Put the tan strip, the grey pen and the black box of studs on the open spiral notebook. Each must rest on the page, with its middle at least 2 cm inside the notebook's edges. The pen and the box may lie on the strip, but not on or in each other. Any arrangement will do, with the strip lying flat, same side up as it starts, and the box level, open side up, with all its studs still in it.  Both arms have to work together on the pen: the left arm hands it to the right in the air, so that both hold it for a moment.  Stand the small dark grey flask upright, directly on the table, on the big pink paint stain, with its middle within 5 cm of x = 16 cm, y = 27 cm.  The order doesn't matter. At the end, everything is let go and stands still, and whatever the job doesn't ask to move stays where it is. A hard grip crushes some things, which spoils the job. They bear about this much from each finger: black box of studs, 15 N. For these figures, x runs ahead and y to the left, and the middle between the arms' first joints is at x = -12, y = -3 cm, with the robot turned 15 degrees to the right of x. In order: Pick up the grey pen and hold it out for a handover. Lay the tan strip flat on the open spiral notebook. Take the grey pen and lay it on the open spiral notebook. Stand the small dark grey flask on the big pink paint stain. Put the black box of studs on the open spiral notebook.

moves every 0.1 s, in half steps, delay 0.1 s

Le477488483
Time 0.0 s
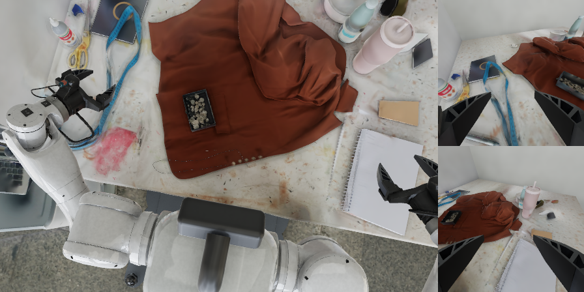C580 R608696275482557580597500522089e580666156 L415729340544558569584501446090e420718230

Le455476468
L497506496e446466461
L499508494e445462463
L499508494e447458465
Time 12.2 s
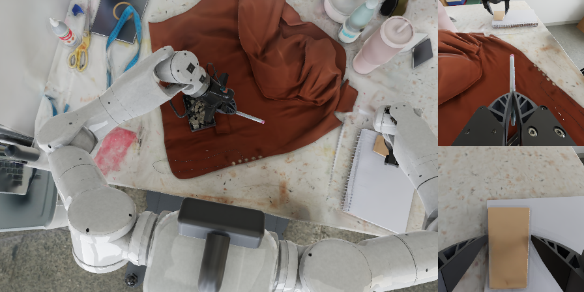C580 R643760291546587483465500406082e618662233 L513742318560577478465500406008e410691286

hold
R498478500500498500500
R498456502
R483444508504484499500
R465442511504470499500
R439460512504454499495
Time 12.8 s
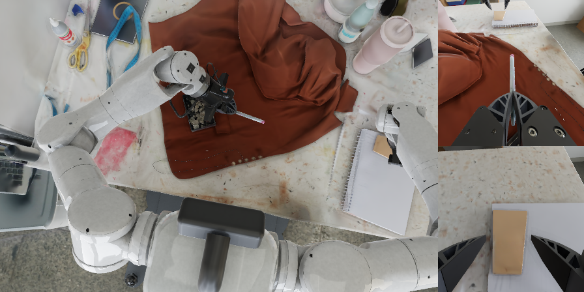C580 R641752292547587487472500404082e619660229 L513742318560577478465500406008e410691286

R426478516504442499495
R417490513502438500493
R419490515504438499495
R417490513504438499493
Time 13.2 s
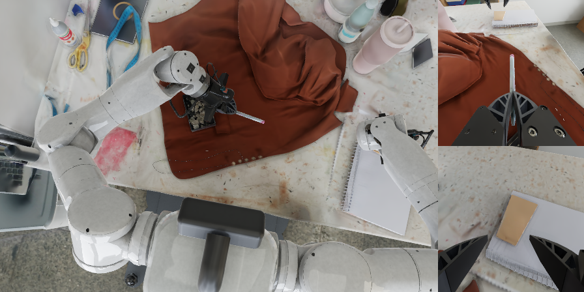C580 R628747295549587506508502400076e620658222 L513742318560577478465500406008e410691286

R417490513504440499495
R417490513504438499494
R417492511504438499500
R418494509502440500493
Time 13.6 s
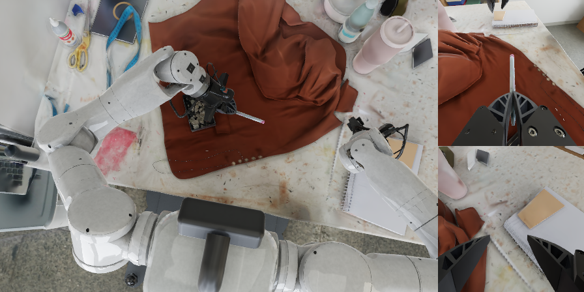C580 R609745299540586533556505418067e620657215 L513742318560577478465500406008e410691286

R419492511502440500495
R419492511504440499494
R416492509504438499500
R418492509502438500493
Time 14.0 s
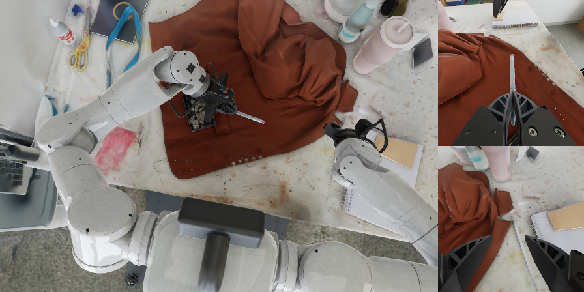C580 R592743303522584549587506451060e619657211 L513742318560577478465500406008e410691286

R418492509502440500495
R419492511504440499493
R419490511504440499495
R419490511504440497494
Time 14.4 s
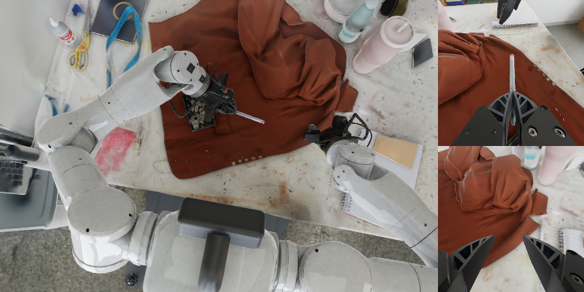C580 R575741305498583556600506495051e619657211 L513742318560577478465500406008e410691286

R419490515504440497500
R422490517504440499494
R424488518504440499495
R424488516504438497493
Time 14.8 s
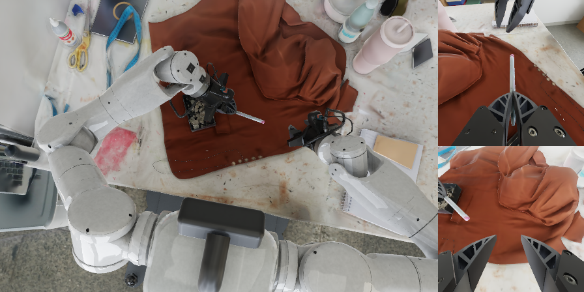C580 R558740307474582551592505539044e620658217 L513742318560577478465500406008e410691286

R422488517506438497495
R422490517506440499494
R422490517504440497500
R431492515504448497495
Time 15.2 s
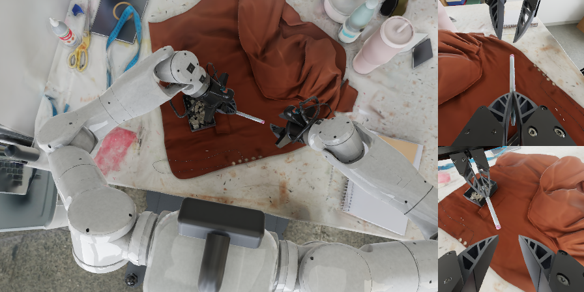C580 R541738310454581536565503576036e619658230 L513742318560577478465500406008e410691286

R441492514504454499500
R457496508502464498500
R467496509502474498500
R482498504502486500500
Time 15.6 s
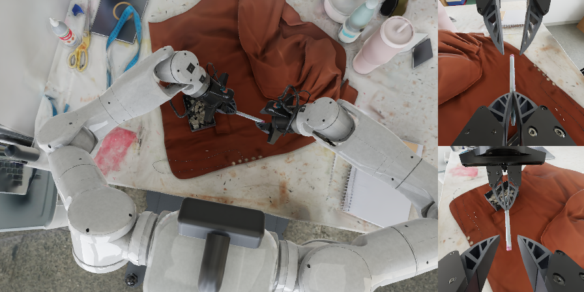C580 R530736312445581522539501592032e615657243 L513742318560577478465500406008e410691286

R497500505
hold
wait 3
R490514503
R481528507
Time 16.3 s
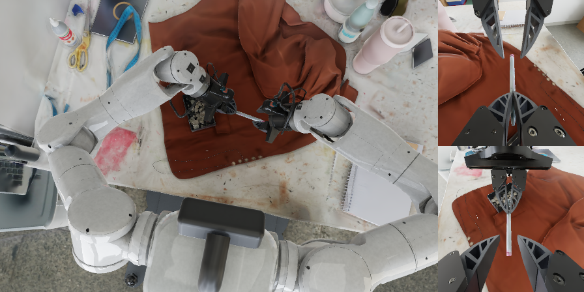C580 R528736312445581521535500594032e614657246 L513742318560577478465500406008e410691286

R476534505
R478532505
R488518502500500500468
R496508499498500500468
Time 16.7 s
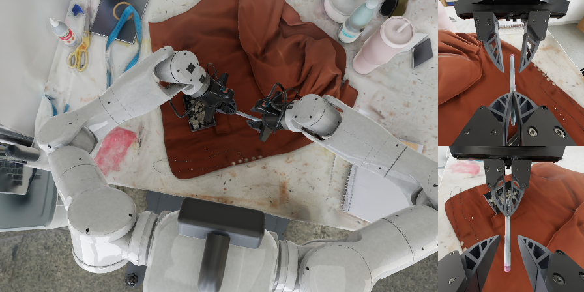C580 R524742314445581521535499594025e612659250 L513742318560577478465500406008e410691286

R498502498500500500482
R500502500500500500493
R500500498500500500493
R500500498500500500493
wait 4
L500500500500500500523
L500500500500500500523
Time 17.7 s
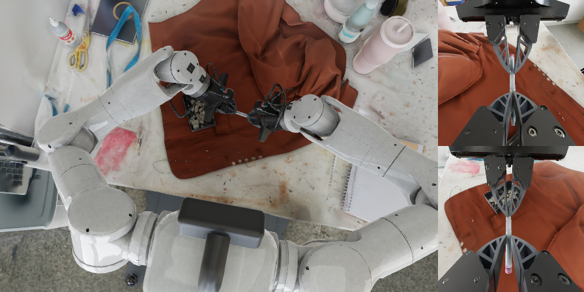C580 R524742314445581521535500594008e612659251 L513742318560577478465500406008e410691286

L500500500500500500516
hold
hold
hold
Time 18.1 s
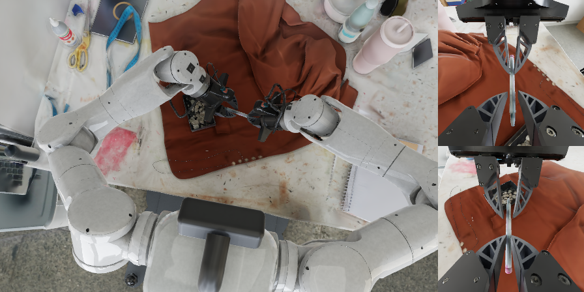C580 R524742314445581521535500594008e612659250 L513742318560577478465500406029e409691286

hold
R521500493 L485484506
R544500484 L469468512
R579500471500504500493 L444454522502494500500
R599500458500506500493 L429448524502488500500
R609504441500514500493 L403468513500470502505
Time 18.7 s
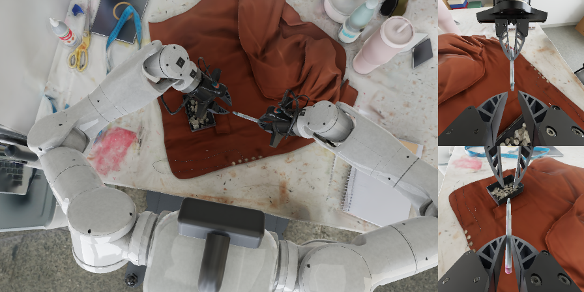C580 R535743309445581521535500594008e616658240 L506735320561576478467500406029e404687283

R607506429500520500493 L387492501500456502500
R604508419498522500493 L369510490498446502507
R606508421500522502493 L359514485497440505500
R607506423500524502493 L352518478495440507506
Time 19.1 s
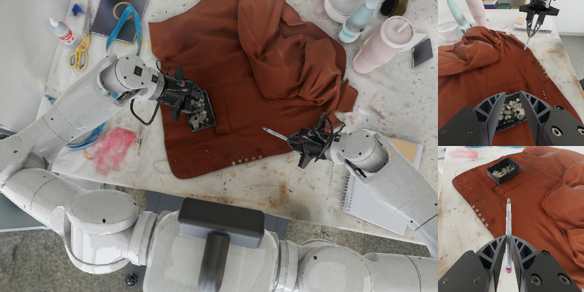C580 R556744294448581527546500589008e619657213 L485730321566575501500501400037e386673267

R608508421498524500493 L349520474495442507500
R606510419500522500493 L345524473493442511507
R608510421500524500493 L341526473494440513505
R612510420498526498493 L345514477497440508507
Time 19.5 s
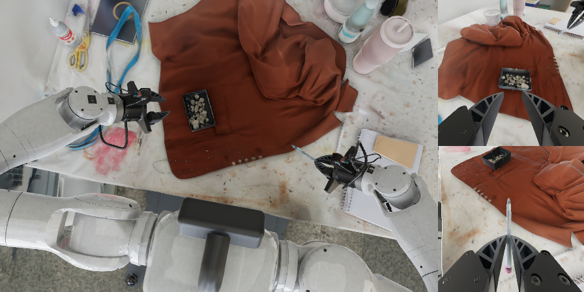C580 R577746278452580535558500581008e612655187 L458731319561574528542500409045e380632253

R612510420500524498493 L352502480499440506505
R612510418500522498493 L356498479499440504507
R614512418498524498493 L358498479498440502505
R612510418498524498493 L360498477501440504506
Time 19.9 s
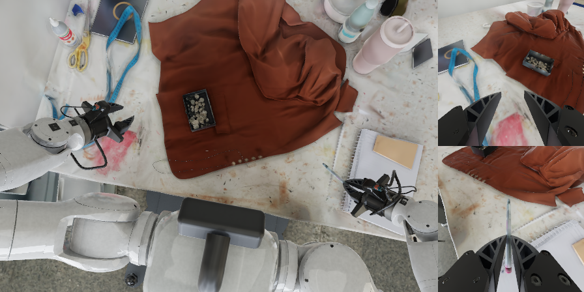C580 R599748261458581542570500571008e604652173 L429732315543576549576499436053e388613245

R612510418500524500493 L361496474501440504500
R603514425500522500493e481510480 L365492470500438502507
R593520429498520498493e488518487 L363490470502438502505
R559532458500512498493 L364490466502440502507
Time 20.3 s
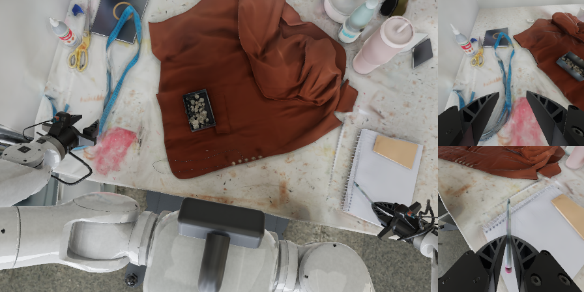C580 R620751245464581547580500560008e600651169 L402731309517576563597499475061e392607240

R533544477500508500493 L364490464502440502500
R511544494 L374490465503440504505
R506540499 L385490467503440504500e507494489
R500522502 L409494468502438502500e503498492
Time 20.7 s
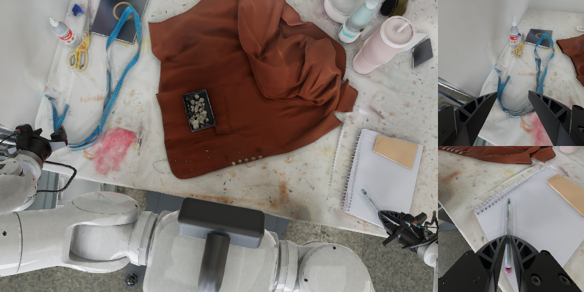C580 R626759241467581548583500556008e601654170 L376730302487575565598500520068e393605235

R500506502 L425498466500438502500
L447500467502440502500
L456500472504440501500
L470506474504440501500
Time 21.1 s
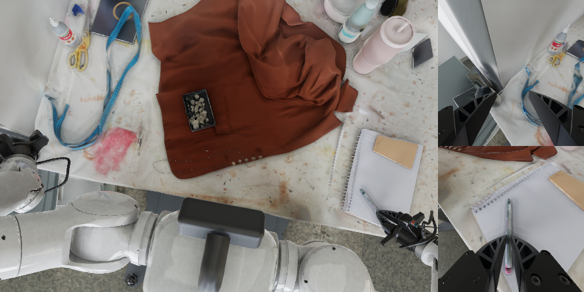C580 R626760241467581549583500556008e602655171 L360730294457574552578501562069e393606233

L472506475502440502500
L479508477502444500500
L479506481504446499500
L484506488504460499500
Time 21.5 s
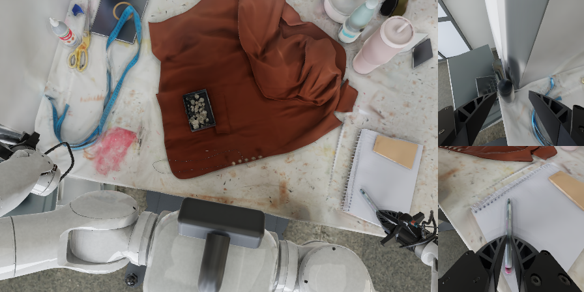C580 R626760241467581549583500556008e602655171 L353731287438572529544501590069e388611233

L489502495502474502500
L494500497500488500500
hold
hold
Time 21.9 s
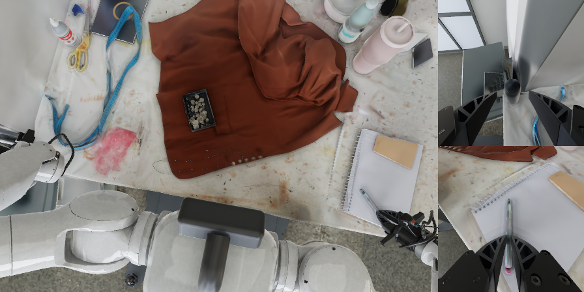C580 R626760241467581549583500556008e602655171 L352732286434572519529501596069e386615233

L496498501
L496498501
hold
hold
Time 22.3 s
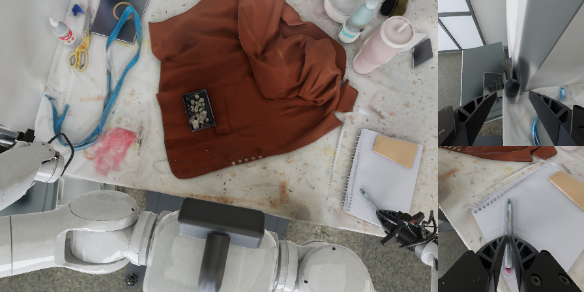C580 R626760241467581549583500556008e602655171 L351732286434572520529500596069e385616234

hold
R502500500500500500517 L498514498500498502500
R502500500500500500517 L494528499500496502500
R500500500500500500512 L492544499
L484546502
R501476496 L480548503
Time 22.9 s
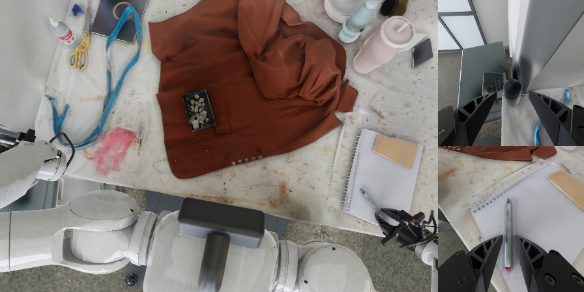C580 R626761241467581549583500556023e602655171 L350736286432571519527500596069e383619236

R505454493 L478546503
R500438500 L482540502
R489432508 L486534502
R462454535502502500500 L494520501500500498460
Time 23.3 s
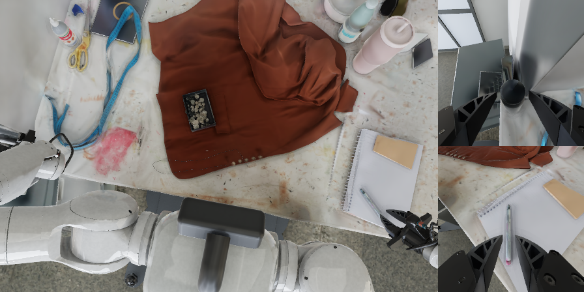C580 R626751241467581548583500556023e599653168 L345745287433571519527500596069e380626240

R442478560504504501500 L500510498500500498460
R416490582505502503500 L502504498500500500460
R407494591504504501500 L502502498500500500460
R396494595505502503500 L502504498500500500460
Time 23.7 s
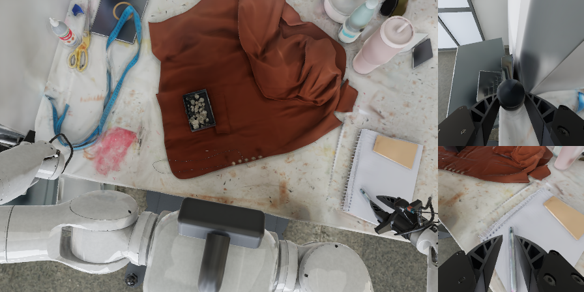C580 R615747253469580551585499553023e597651167 L344746287433572519527500596044e380628240

R393496591505502503500 L502504498500500500460
R389496588506504503500 L504504499
R384496584505504505500 L504502499
R381496577505502505500 L504502499
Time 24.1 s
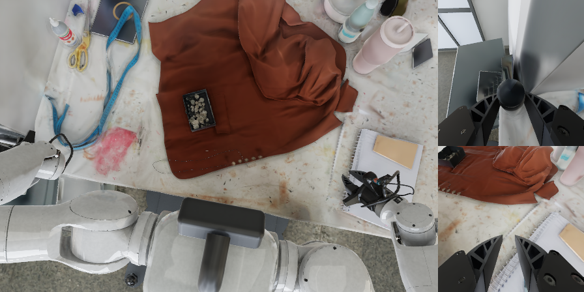C580 R594747272471579555588498548023e602655171 L344746287433571519526500596044e380628240

R379494575505502503500 L504502499
R374496570505504503500
R372496566505502503500
R373498560503500504500
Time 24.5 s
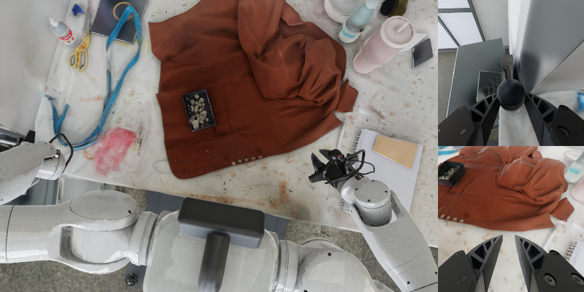C580 R572746288474576559590498543023e610659186 L344746287432571519527500596044e380628240

R373498560503500504500 Le499506490
R373500558502500502500 Le497506490
R372502554502500500500
R369504548502498500506
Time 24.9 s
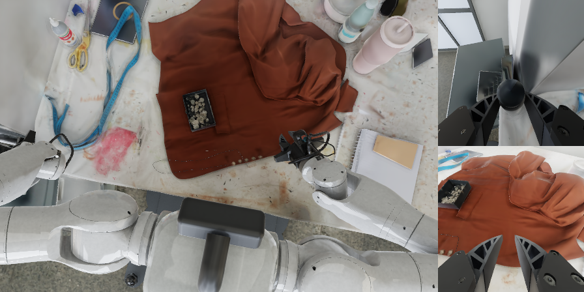C580 R548746302476574563593499537023e618656224 L344746287432571519526500596044e379628239

R368502550502498502506
R365500549504502501514
R365498545505504503511
R359498533505502503524
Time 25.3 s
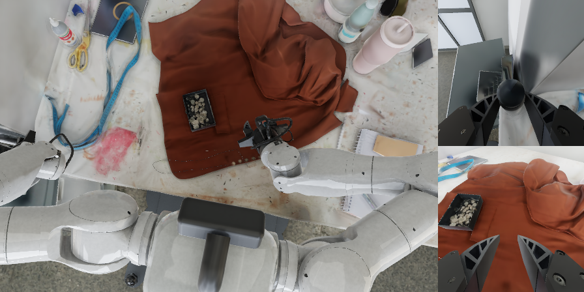C580 R523746312478572566594498534036e605658261 L344746287432571519526500596044e379628239

R363498531505504503519
R364500521503504504531
R371502518503504504522
R395510516503504504523
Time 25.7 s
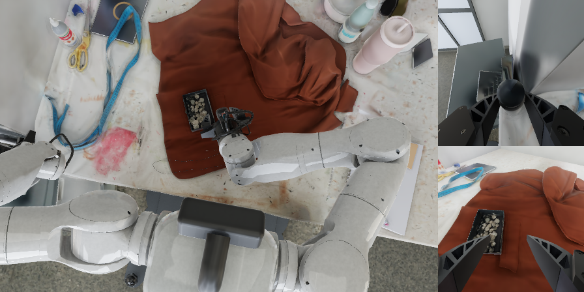C580 R497746318480570569595498530071e583668279 L344746287432571519526500596044e379628239

R418520519503504504513
R454530520500502502507
R480534519
R498522512
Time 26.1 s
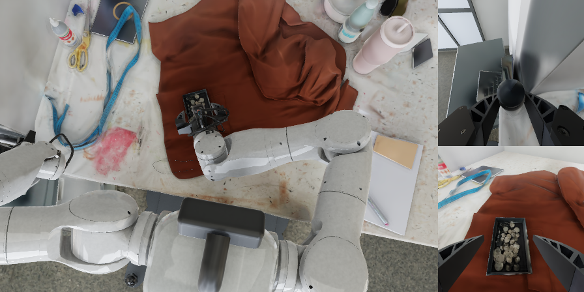C580 R483750323480569570596499529089e569675284 L344746287432571519526500596044e379628239

R500508500
hold
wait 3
R498508502496500501500
R499514510492500501500
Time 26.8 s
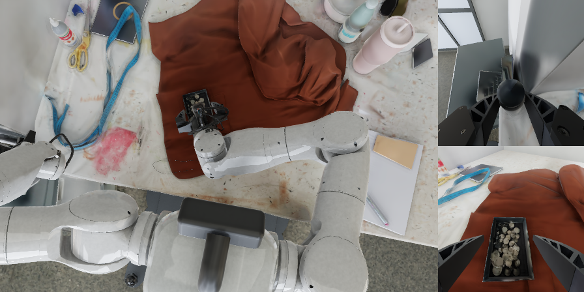C580 R483752323480569570596499528089e569676284 L344746287432571519526500596044e379628239

R502516512494502501500
R503516510
R501518504
R499516504
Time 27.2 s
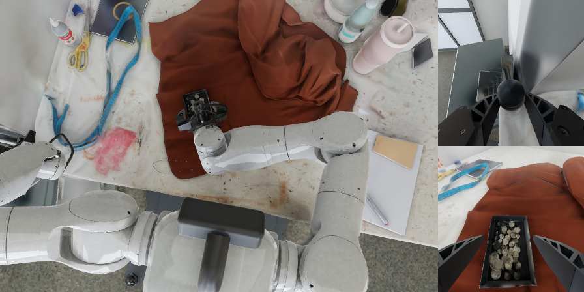C580 R483755325480571567596501528089e569677283 L344746287432571519526500596044e379628239

R499508504
R500504502
hold
hold
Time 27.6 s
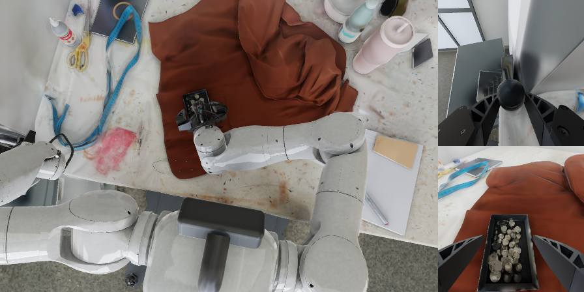C580 R483757325480571567596501528089e568678283 L344746287432571519526500596044e379628239

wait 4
R500508500
R500516500
R500520500
R500518500
R500510500
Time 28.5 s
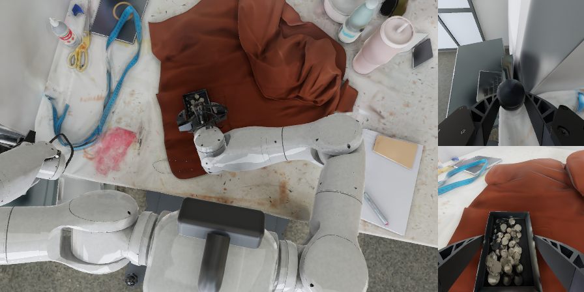C580 R483759325480571567596501528089e567679283 L344746287432571519526500596044e379628239

hold
R500500500498500500495
R500500500498500500495
R500500502500500500494
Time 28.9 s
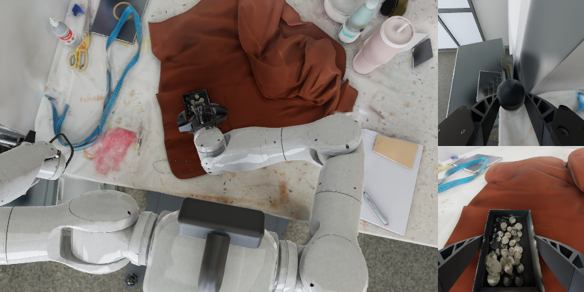C580 R483761325480571567596501528086e567680283 L344746287432571519526500596044e379628239

R502500502500500500494
R500500500500500500494
R500500500500500500495
R500500500500500500495
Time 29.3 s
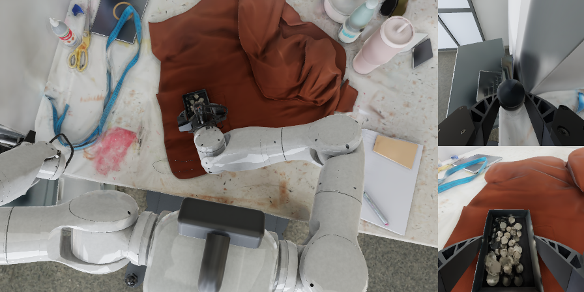C580 R483761325480571567596501528084e567680283 L344746287432571519526500596044e379628239

R500500500500500500507
hold
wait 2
R500476500 L500478500498500498507
R500454500 L500456500
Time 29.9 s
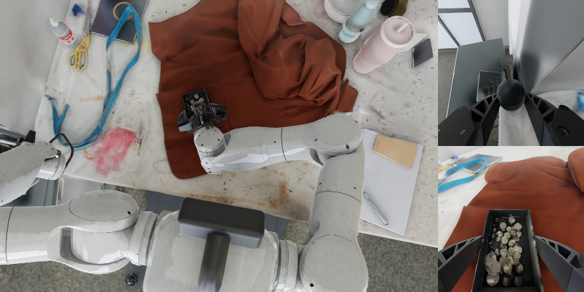C580 R483760325480572567596501528084e568679283 L345746287433572518527500596044e380627239

R510436497 L501436504503508504500
R521434491 L505432505505516503500
R556458478500496500500 L529454506503534504500
R582482467500494502500 L544470510503548504500
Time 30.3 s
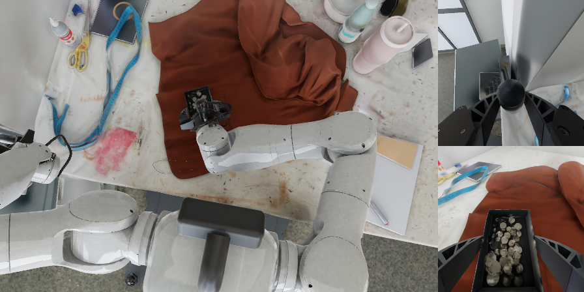C580 R487749324479571567596501529084e574673282 L349737288437573526537500593044e384619234

R613498456500494500500 L559490500498556502500
R623500451500494498500 L558494498499560504500
R626500448498494498500 L562498498501560504500
R626500447498494500500 L560498498501560504500
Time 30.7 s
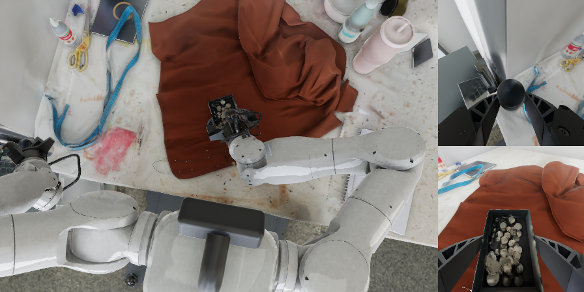C580 R508748315475571566594501534084e595667270 L364735291453572551573499568044e388611234

R628500448500496500500 L562498498498562502500e514480532
R630500448498496498500 L561498500498562502500e511484533
R628500448498496498500 L557498500499560504500
R628498450500498500500 L559500502501560504500
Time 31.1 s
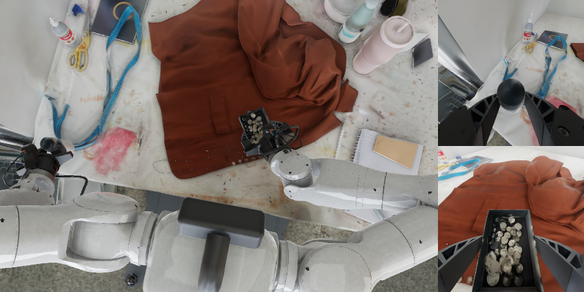C580 R533748305471571564591501540084e614659243 L379735292482572567596498528044e390608240

R630500450500500500500 L563500504501562504500
R631500452500500500500 L563500504500564502500
R633500454500500500500 L564500507502564502500
R637498455500502500500 L564500509503562504500e496506499
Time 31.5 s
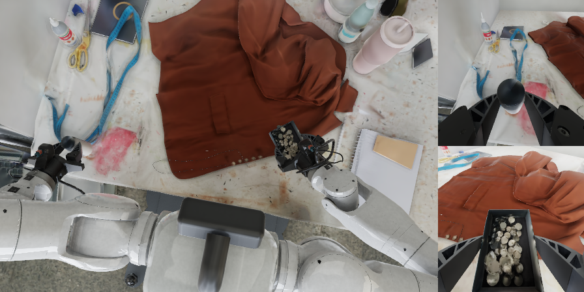C580 R557748294467572562589501546084e617659201 L395736293514572568598498481044e390609244

R637498455500500500500 L568500509502562502500e495506495
R635498455500498498500 L567496515504562501500
R635500453502498498500 L560502514504560501500
R633500452502498498500 L556510513502556502500
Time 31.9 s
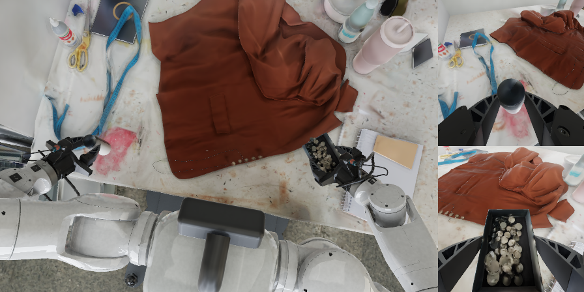C580 R583747284464571560587501550084e607660178 L410737294543572555580499439044e389611245

R634502449500498498500 L536526509502538502500
R631500452500496498500 L519536507502522500500
R631502452497496496500 L506540503500508500500
R629502452497496496500 L501538504
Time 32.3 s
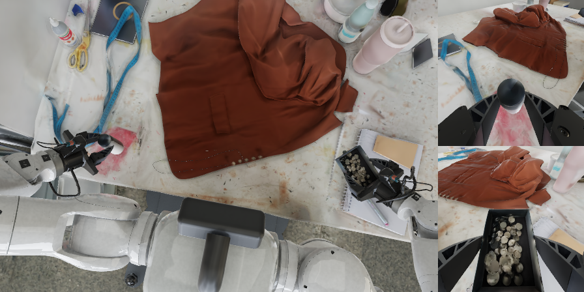C580 R605747275462571560585501553084e605658175 L417741294555572543563499422044e385616247

R617506458500496498500 L496522503
R608510463500496500500 L494506503
R569528476 L492500501
R539542489 L492500501
